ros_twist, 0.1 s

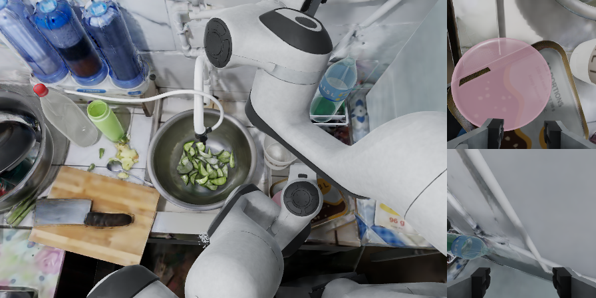R 568 -305 507, 37 -82 -44, 25 -36 90, 60. L 289 -255 112, 12 -28 -95, 90 -38 22, 38. Camera 156 14 1009, 36 -12 -93, -31 -95 0

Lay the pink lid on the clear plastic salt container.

right_twist: {linear: {x: 0.000, y: 0.000, z: 0.000}, angular: {x: 0.00, y: 0.00, z: 0.00}}
right_gripper: {position: 0.060}
left_twist: {linear: {x: -0.009, y: 0.115, z: 0.022}, angular: {x: -0.32, y: -0.45, z: -1.07}}
left_gripper: {position: 0.039}
